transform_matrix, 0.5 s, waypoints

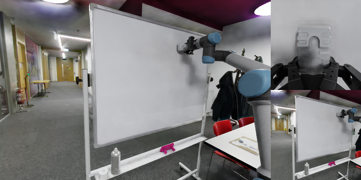R 743 -111 863, 98 -21 -4, 4 -1 100, 52. Camera -25 797 639, 87 -48 -14, -48 -88 3
matrix: 0.214 0.042 0.976 0.743 0.977 -0.007 -0.214 -0.111 -0.002 0.999 -0.043 0.863; gripper: 0.052

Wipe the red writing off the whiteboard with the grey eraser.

matrix: 0.319 0.041 0.947 0.732 0.948 -0.006 -0.319 -0.300 -0.008 0.999 -0.041 0.868; gripper: 0.012
